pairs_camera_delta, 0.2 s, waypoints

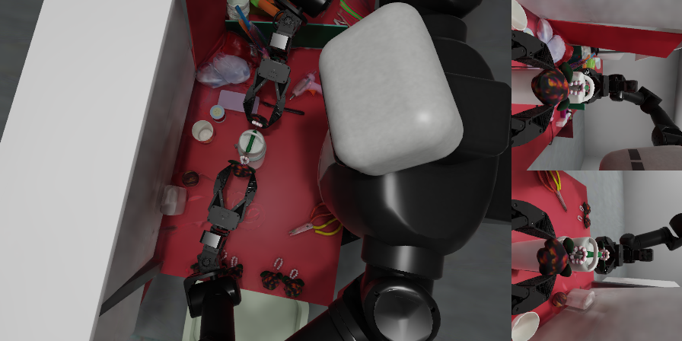R 9 -138 789, -30 91 27, -94 -32 4, 53. L -37 -2 771, 33 -93 15, 94 33 -5, 54. Camera 996, 0 -13 -99

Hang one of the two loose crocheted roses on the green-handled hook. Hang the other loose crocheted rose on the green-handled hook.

R: position x=-1 y=+6 z=+1 rotation rx=-0.1 ry=+0.2 rz=-0.1 grip=-6 | L: position x=+2 y=-5 z=+3 rotation rx=-0.1 ry=+0.1 rz=+0.1 grip=-7
